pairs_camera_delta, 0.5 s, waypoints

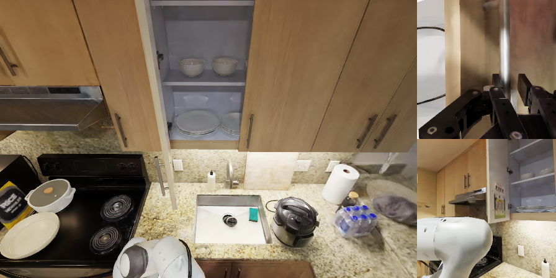R -403 921 1047, 35 46 82, -3 88 -48, 25. Camera 1273, 0 -82 -57

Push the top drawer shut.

position x=-5 y=-5 z=+0 rotation rx=-0.1 ry=-0.9 rz=-0.4 grip=-25
